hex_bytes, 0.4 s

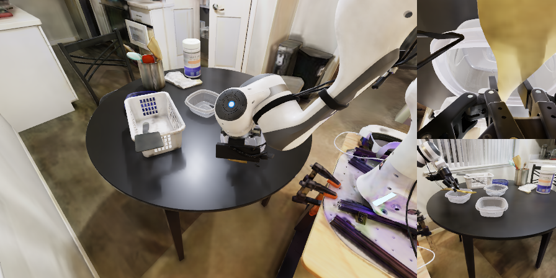R 138 485 530, 25 78 57, -96 13 25, 29. Camera 558, 1 69 72, 100 -2 0

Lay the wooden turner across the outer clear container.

7FF7FD801800800800FEE
